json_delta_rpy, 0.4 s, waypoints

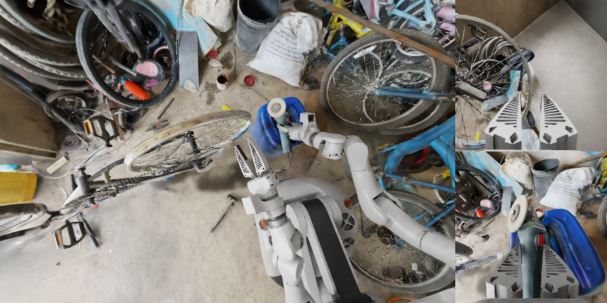R 643 16 489, 58 15 -80, -2 -98 -19, 57. L 512 305 834, 99 17 4, 7 -62 78, 53. Camera 398 392 1416, 18 -5 -98, -23 -97 0

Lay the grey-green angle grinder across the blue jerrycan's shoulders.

{"right": {"position": {"x": -6.5, "y": -0.9, "z": -15.9}, "rotation": {"roll": -0.6, "pitch": 0.7, "yaw": 0.4}, "grip": 0.15}, "left": {"position": {"x": 0.5, "y": -0.2, "z": 0.6}, "rotation": {"roll": -0.4, "pitch": 0.0, "yaw": -0.1}}}
